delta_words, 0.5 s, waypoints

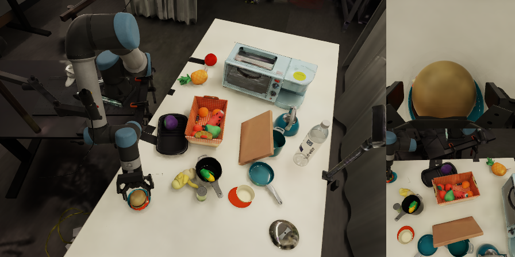R -232 1002 386, 6 87 -49, -99 -2 -16, 85. Camera 1056, 0 80 59, 100 0 0

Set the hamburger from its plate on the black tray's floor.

R ccw 1 close 41
